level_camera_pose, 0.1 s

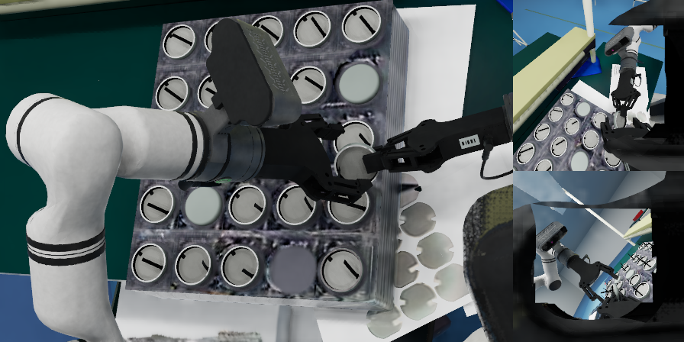R -201 764 261, -99 0 -14, -10 76 65, 9. L -227 739 258, 40 90 17, 40 0 -92, 61. Camera 902, -38 87 30, 92 40 0
R450691315401500486490576565009 L443685314540590517540500408061

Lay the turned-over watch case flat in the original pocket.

R450691316401500486496597524000 L445687315540590517539500408062
